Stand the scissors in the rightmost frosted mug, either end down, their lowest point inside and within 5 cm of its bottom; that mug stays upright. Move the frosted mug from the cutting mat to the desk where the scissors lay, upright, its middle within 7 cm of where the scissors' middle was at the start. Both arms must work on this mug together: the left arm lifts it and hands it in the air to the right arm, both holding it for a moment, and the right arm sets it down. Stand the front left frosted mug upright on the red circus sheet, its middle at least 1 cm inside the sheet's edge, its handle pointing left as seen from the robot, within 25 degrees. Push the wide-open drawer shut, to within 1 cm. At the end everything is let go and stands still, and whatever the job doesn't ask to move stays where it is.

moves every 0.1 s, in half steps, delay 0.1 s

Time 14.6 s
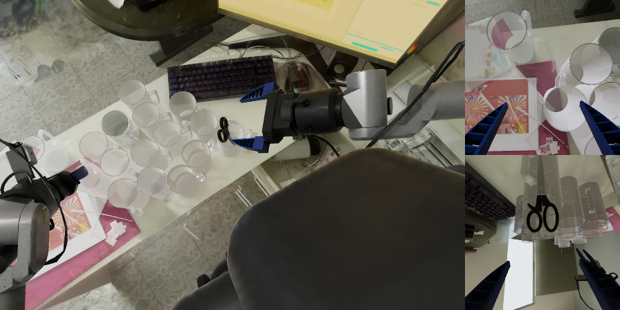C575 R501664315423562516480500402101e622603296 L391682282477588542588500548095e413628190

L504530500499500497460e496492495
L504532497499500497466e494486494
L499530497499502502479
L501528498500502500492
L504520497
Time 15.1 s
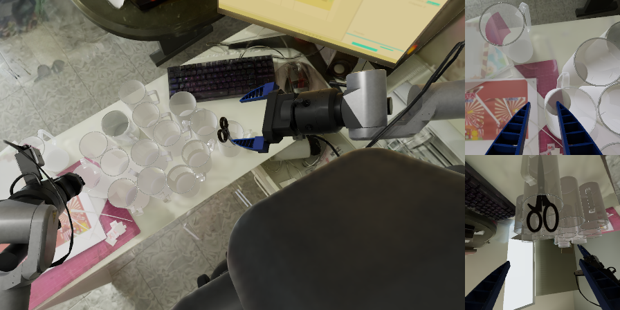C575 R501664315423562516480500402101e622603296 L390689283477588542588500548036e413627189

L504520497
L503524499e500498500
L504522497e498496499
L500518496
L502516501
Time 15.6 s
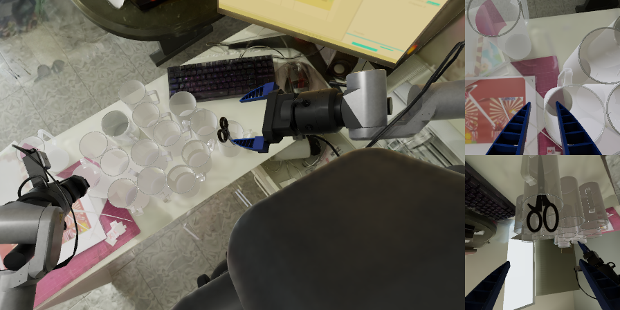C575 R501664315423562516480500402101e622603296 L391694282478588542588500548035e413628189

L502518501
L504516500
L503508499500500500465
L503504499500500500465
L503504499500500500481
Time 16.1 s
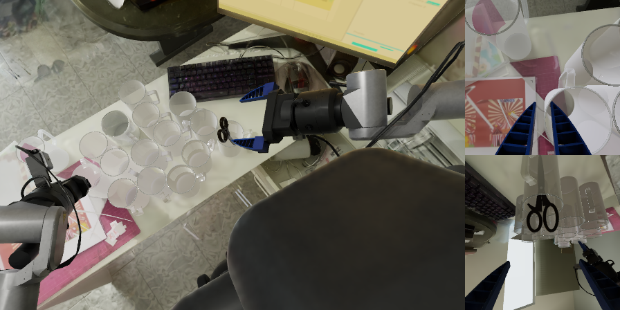C575 R501664315423562516480500402101e622603296 L390696283477588542588500548012e414629189

L505504498
L505504498
L504504500
L503494499
L503484499
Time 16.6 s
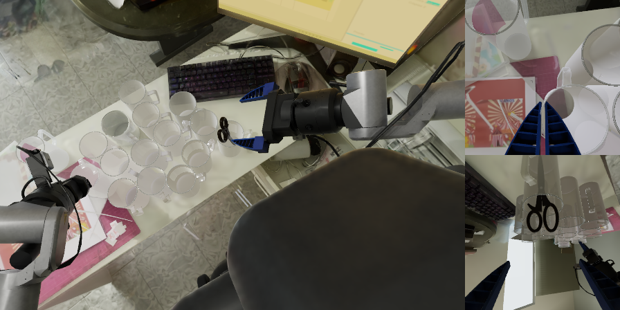C575 R501664315423562516480500402101e622603296 L391696283477588542588500548004e414629189

L500476500
L495470502
L494468503
L495468504
L495478504e490480501
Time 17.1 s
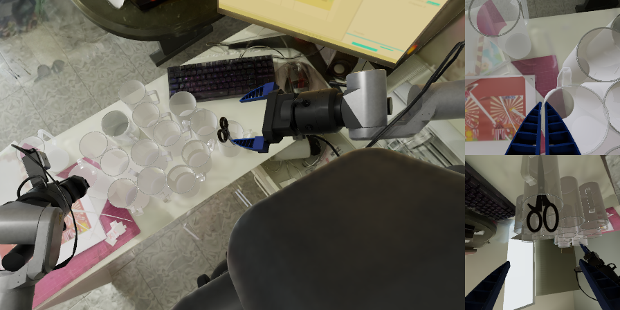C575 R501664315423562516480500402101e622603296 L391692282478588541588500548004e413627189

L495488504e492484502
L496494503
L498494504
L497492505
L497492505
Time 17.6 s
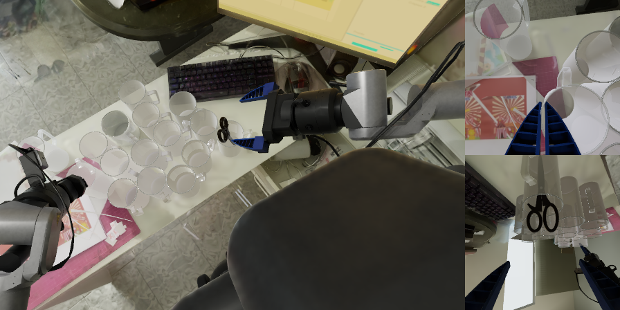C575 R501664315423562516480500402101e622603296 L391690282478588541588500548004e412625189

L498496504
hold
hold
L498492499498502499497e497494501
L495476497496510498497e491482500
L488452498496520500497e486466497
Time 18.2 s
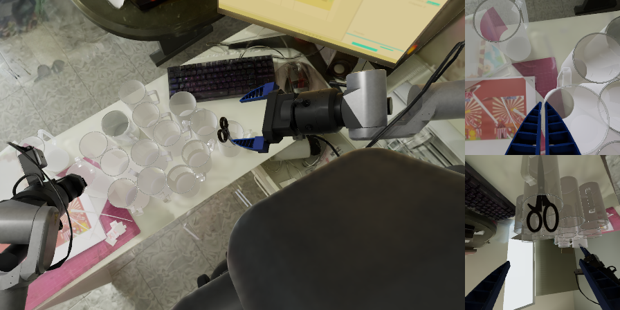C575 R501664315423562516480500402101e622603296 L392689282479589541589500545004e411623189

L485430499497528501497e482452495
L490414501500532500497e482444490
L495406502502532501497e484444491
L501408503504532500497e489448492
L503424504504526500497e492458493
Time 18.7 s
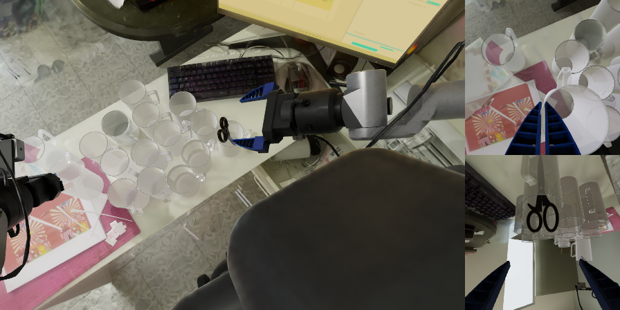C575 R501664315423562516480500402101e622603296 L391669282492589545598500518004e407612187

L499452502504514502497e496474495
L499480502e499490497
hold
hold
hold
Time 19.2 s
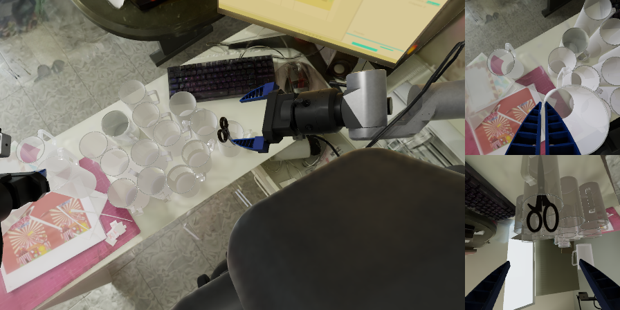C575 R501664315423562516480500402101e622603296 L391661283496588547600500508004e406607188

hold
L529502509499512497497e499504506
L605502530499542497497e496510528
L693496546500578496497e496518553
L748488535502602496497e497516573
L746482509503606499497e500510580
L704484481501594503497e503502574
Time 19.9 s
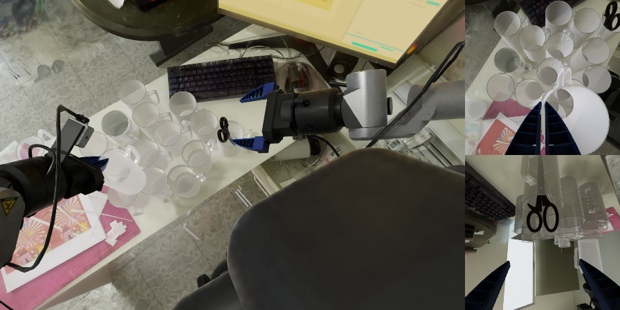C575 R501664315423562516480500402101e622603296 L433660289525588540586498449004e406609197

L626488478503560504497e503498549
L547494489502524501497e501500519
L508500498
hold
hold
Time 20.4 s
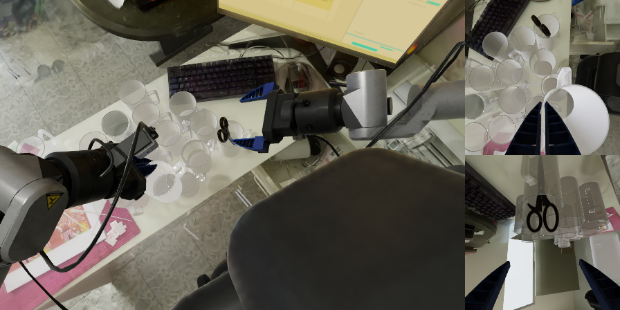C575 R501664315423562516480500402101e621604297 L455658286537588529562500422004e406609206

hold
R481504481499492497500
R462510461500486496500
R449510452501482498500
R447510446499480497500
R448510449500482496500
R445508450500480496500
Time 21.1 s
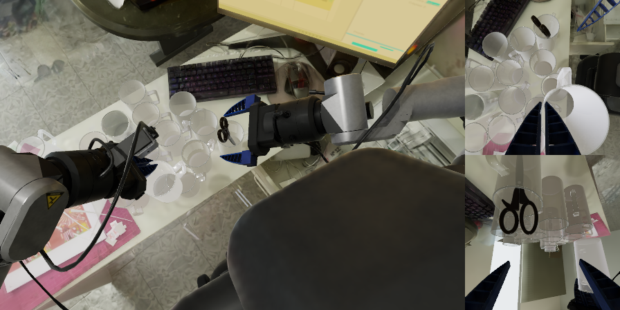C575 R491667305424565506493501400101e613612302 L455658286537588529562500422004e406609206

R446510448499480497500
R447510451501482498500
R468506467501488498500
R466506466499488497500
R456512455500484496500
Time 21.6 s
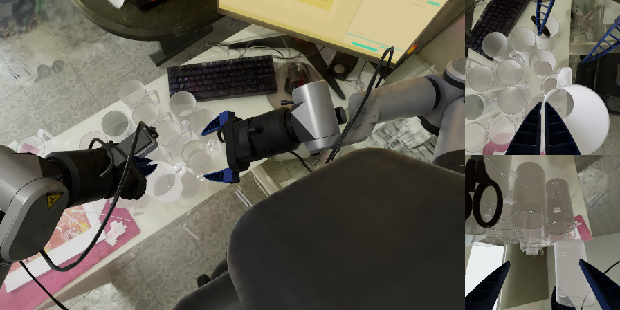C575 R480670294426567495508501400101e600620307 L455658286537588529562500422004e406609206

R447510446500480496500
R468506467499488497500
R467506468501488498500
R458512459500484496500
R460506460500486496500
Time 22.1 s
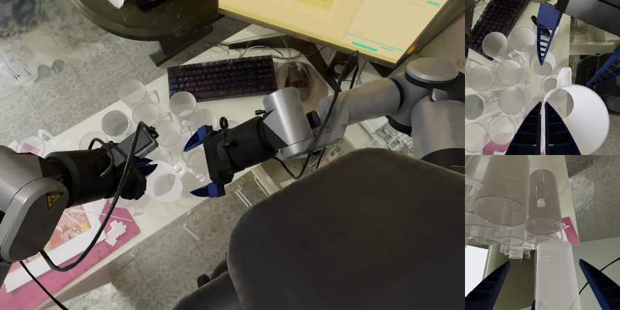C575 R470672284430570485521501402101e587624310 L455658286537588529562500422004e406609206

R465494476501492498500
R468486483
R471484486500496500500
R484490491
R479482493
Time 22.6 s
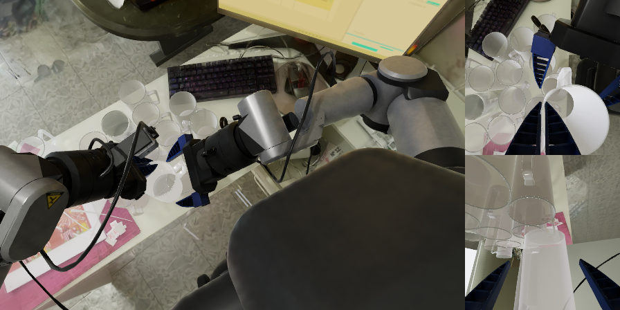C575 R462671278432571481526500404101e576625312 L455658286537588529562500422004e406609206

R466472488
R473476492500500500460
R490490497500500500460
R500500500500500500473
R500498500500500500485
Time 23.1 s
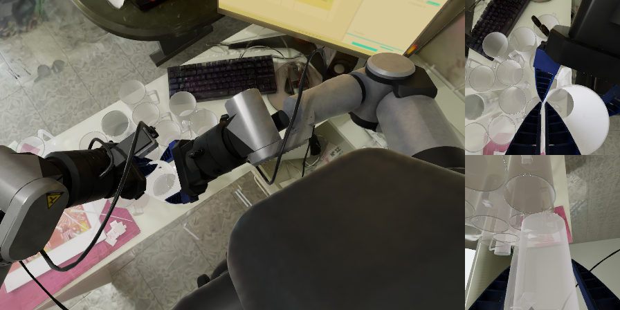C575 R457667277432571481527500404076e569624313 L455658286537588529562500422004e406609206

R500498500500500500485
R500498500499500502485
hold
hold
hold
hold
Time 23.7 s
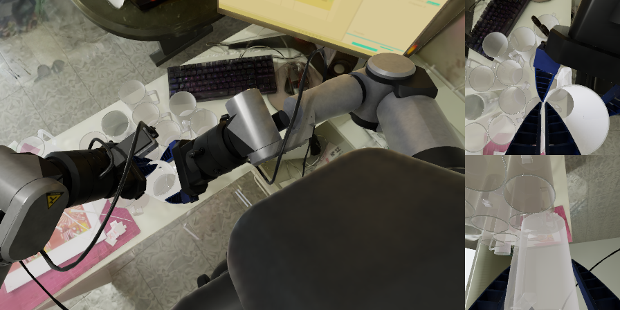C575 R457667277432571481527500404076e570624313 L455658286537588529562500422004e406609206

L500500500500500500525
L500500500500500500525
L500488500500500500517e494466499
L500478500e492454498
L495474502
L498474504
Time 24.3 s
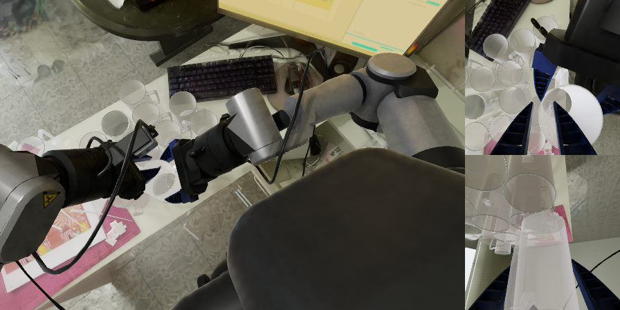C575 R457666277432571481527500404076e570624313 L455655285538588529562499422028e405604206

L497474501
L496472503e496462498
L496472503e496456498
L496472503
L499484502
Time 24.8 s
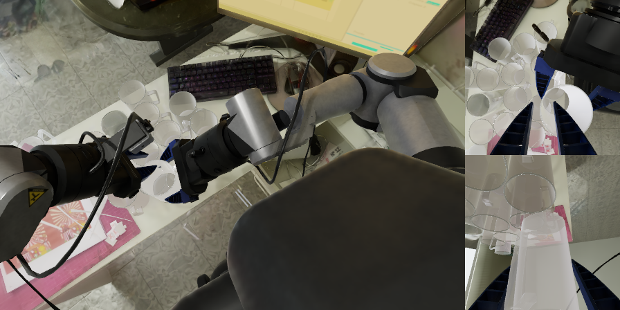C575 R457666277432571481527500404076e570624313 L455649286537588529562499422028e405598206

L497494501
hold
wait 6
R524502506500502500490
R550504513500506500490
R565506519501508498490
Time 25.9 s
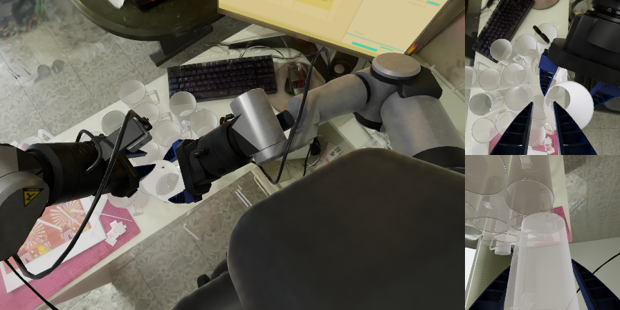C575 R461667277432571482526500403076e574624313 L455647286537588529562500422028e405596206

R567504518500508500490
R567504518500508500490
R569506519500508500490
R569504519500508500490
R571506520500508500490
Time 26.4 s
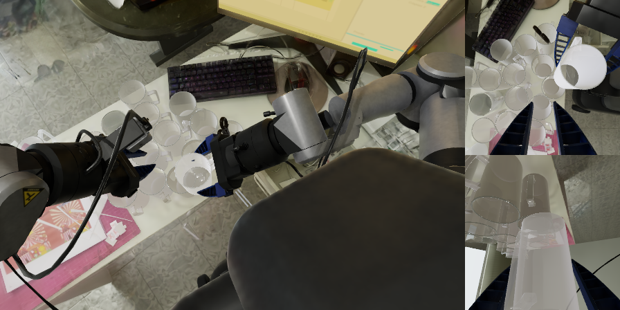C575 R478668282431571486520500402076e593620310 L455647286537588529562500422028e405596206

R543504512
R544506515501506498490
R557504522500508500490
R570508527501510498490
R543506517501506498490
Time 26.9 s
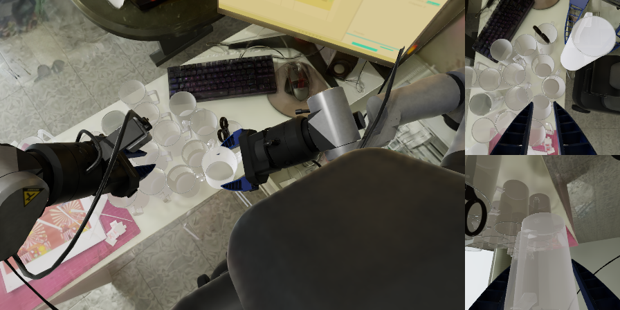C575 R492669286430570490514500401076e609612305 L455647286537588529562500422028e405596206

R540508519501506498490
R553508529500510500490
R567516536501512498490
R542510523501506498490
R540512526499508497490
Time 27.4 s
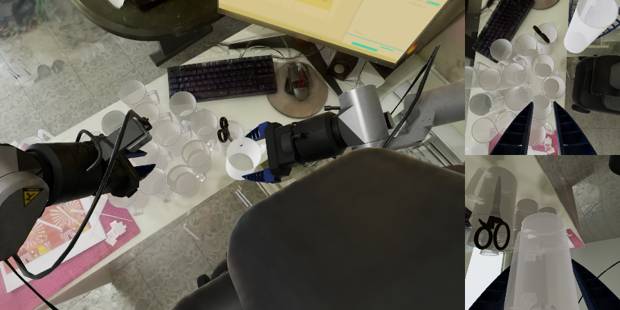C575 R505671292429571495507500400076e620599299 L455647286537588529562500422028e405596206

R549514540500512500490
R563522548501514498490
R538514530501508498490
R535514533501508498490
R542516544500512500490
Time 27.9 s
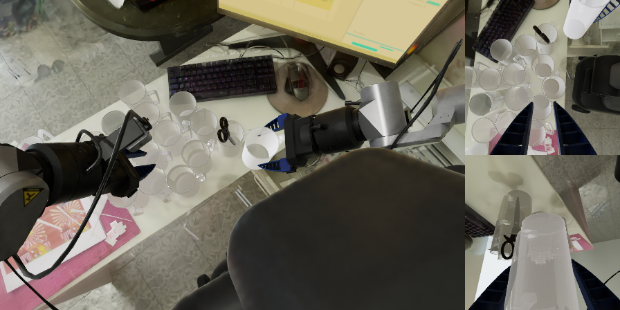C575 R515674300429570501499500400076e624589295 L455647286537588529562500422028e405596206

R557526554500516496490
R535516533499510497490
R534514534501510498490
R540516547500512500490
R552524556499516497490
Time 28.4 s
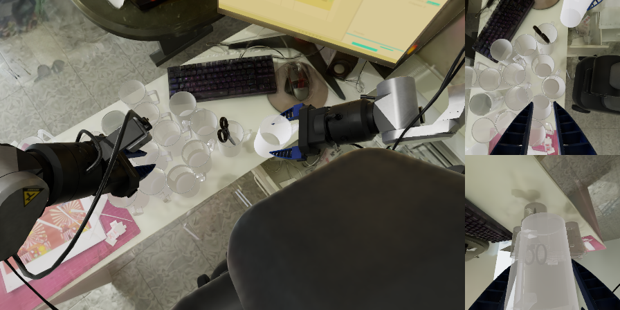C575 R525678309429570508489500401076e625584293 L455647286537588529562500422028e405596206

R533514536501508498490
R531516535501508498490
R538520548500512500490
R548526558501516498490
R530516537501510498490
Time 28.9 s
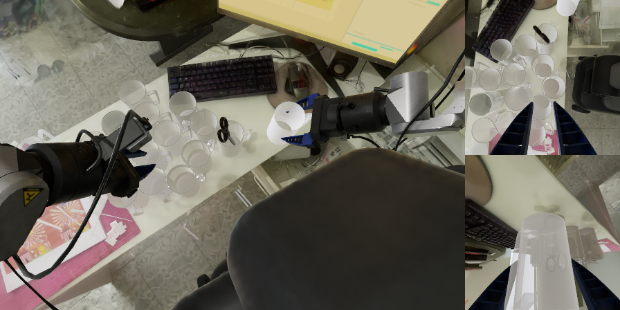C575 R535683321431571515479500402076e625582293 L455647286537588529562500422028e405596206

R523528529500508500490
R527542535500510500490
R530546537501512498490
R517552527500510500490
R510562524500508500490
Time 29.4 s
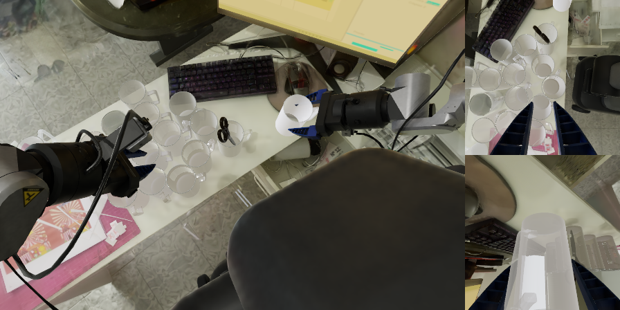C575 R542692329433571521470501405076e625588293 L455647286537588529562500422028e405596206

R507542513
R505526507
R502524508500502500490
R501524507
R502522505
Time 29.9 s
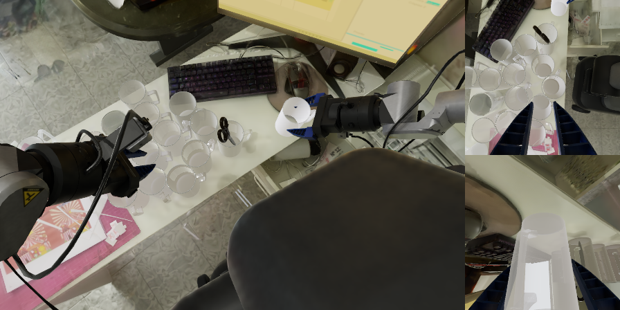C575 R543701331434571523467500406076e625597293 L455647286537588529562500422028e405596206

R503522504
R501522503
R499514502
R500504504
R501500503500500500528
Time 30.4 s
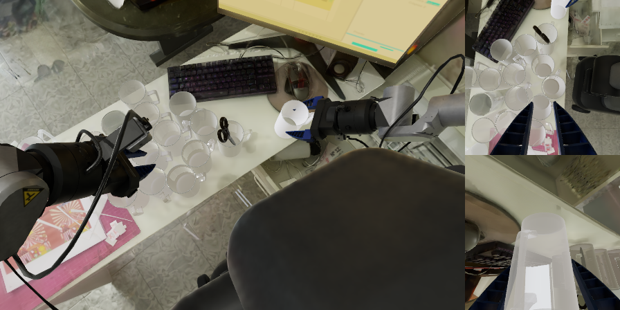C575 R543706332433571523467500406076e624601293 L455647286537588529562500422028e405596206

R501500503500502500528
R517486498500502500519
R532472492
R542464489
R544460485
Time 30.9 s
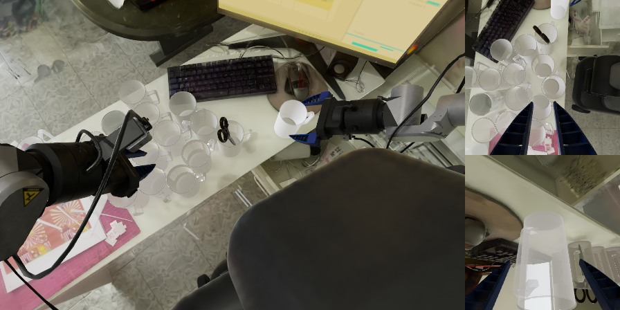C575 R547702330433570524467500406101e626596292 L455647286537588529562500422028e405596206

R544454485501500498460
R546448486501500498460
R547436485501500498460
R551428482499500497460
R534458489499500497460
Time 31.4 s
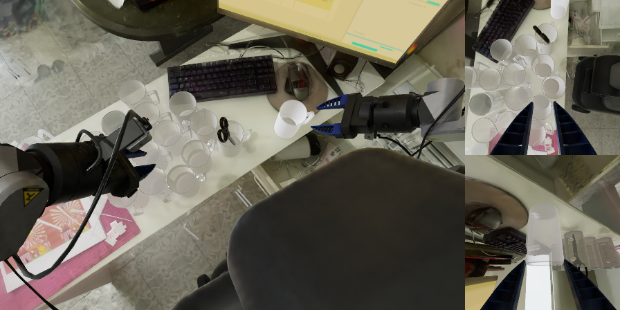C575 R558687327433570524467501406047e626579290 L455647286537588529562500422028e405596206

R514492496499500497461
R501502498500500500477
R500500500500500500495
hold
hold
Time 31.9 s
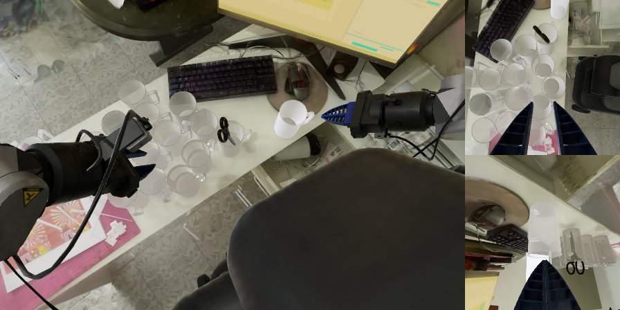C575 R561684326434571524467501406000e625573289 L455647286537588529562500422028e405596206

R501506498497502501500e502504501
R495518493493504501500e504516502
R490536485487508500500e508532502
R483552477479512500500e512548502
R475564470475516500500e513562500
R471576466472520501500e513576498
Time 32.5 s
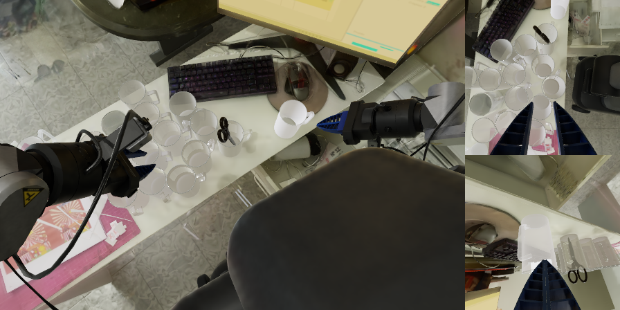C575 R559693321436574519459489409000e627581289 L455647286537588529562500422028e405596206

R464582462468524501500e510588494
R458586459467528498500e507596488
R451586460467532498500e503604481
R447586455464538499500e496608475
R445582459465542497500e488610468
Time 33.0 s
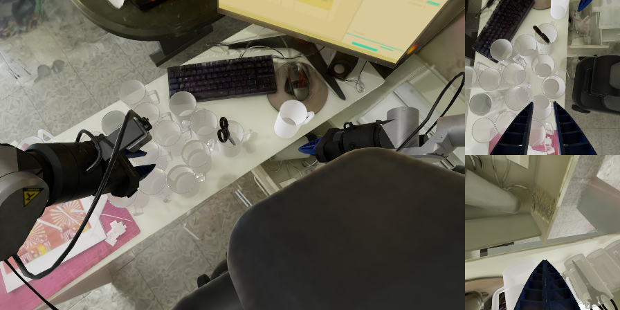C575 R549716310442580511437464431000e628604286 L455647286537588529562500422028e405596206

R444576460464546494500e480610462
R444572460467550493500e470606454
R445564463469554494500e464602449
R449558461467554493500e457594445
R454550463468556492500e452586442
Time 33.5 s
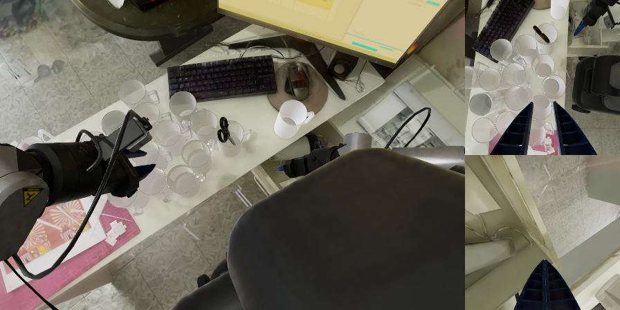C575 R536735299452587509413455480000e621631275 L455647286537588529562500422028e405596206

R458540464470556493500e447576442
R462534461473554492500e446564444
R470528463473550490500e446554448
R472520464477544492500e449544452
R478516470481540492500e457534458
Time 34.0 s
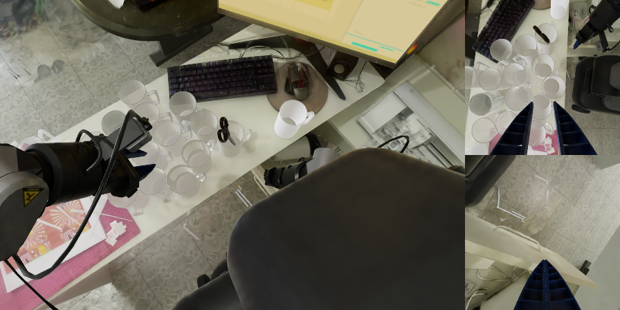C575 R528745289464593506413465535000e609649262 L455647286537588529562500422028e405596206

R484512471483532493500e464526467
R489508478487522495500e472516476
R495504488492514498500e485510485
R499502497498506499500e494504494
hold
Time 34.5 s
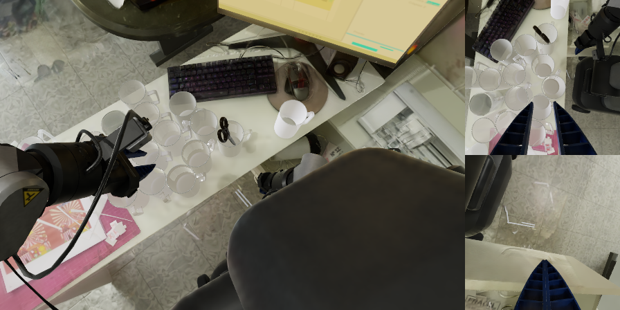C575 R524747283469595502422473556000e601654255 L455647286537588529562500422028e405596206

hold
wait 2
R509524505
R518548510
R526544514
R530530516
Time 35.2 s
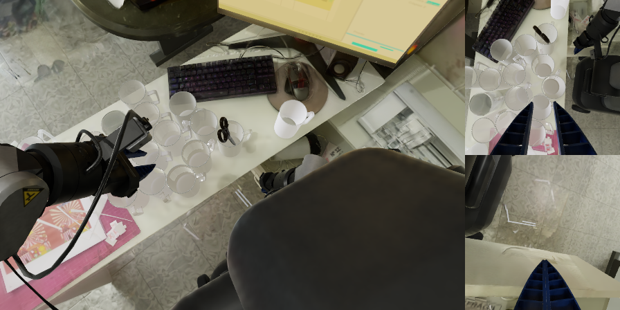C575 R527753284469595502422474557000e601654255 L455647286537588529562500422028e405596206

R533512523501500498500
R538502527502502496500
R549496536504506493500
R570498547507510488500
R559502539506506489500
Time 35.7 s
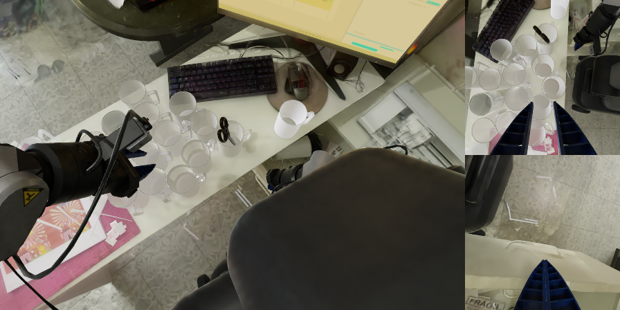C575 R534755288470595503424474559000e604652257 L455647286537588529562500422028e405596206

R561502535505506487500
R567500536505510487500
R568500537505510487500
R578500540505510482500
R581500540505512482500
